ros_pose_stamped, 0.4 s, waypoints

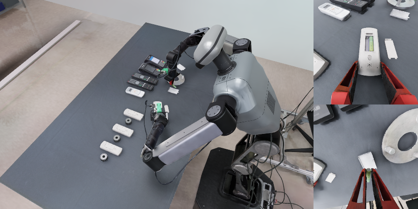R 375 -233 70, -2 0 -100, -34 -94 1, 9. L 370 22 15, 36 -64 -68, -88 -48 -1, 49. Camera 25 835 1167, 26 -59 -76, -91 -40 0
right_pose: {position: {x: 0.3749, y: -0.2327, z: 0.0697}, orientation: {x: 0.985, y: -0.170, z: -0.012, w: 0.002}}
right_gripper: {position: 0.0092}
left_pose: {position: {x: 0.3699, y: 0.0218, z: 0.0150}, orientation: {x: 0.788, y: -0.466, z: 0.348, w: 0.203}}
left_gripper: {position: 0.0485}

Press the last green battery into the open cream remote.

right_pose: {position: {x: 0.3999, y: -0.0994, z: 0.0725}, orientation: {x: 0.918, y: -0.396, z: 0.024, w: 0.011}}
right_gripper: {position: 0.0000}
left_pose: {position: {x: 0.3704, y: 0.0260, z: 0.0130}, orientation: {x: 0.791, y: -0.465, z: 0.344, w: 0.200}}
left_gripper: {position: 0.0051}
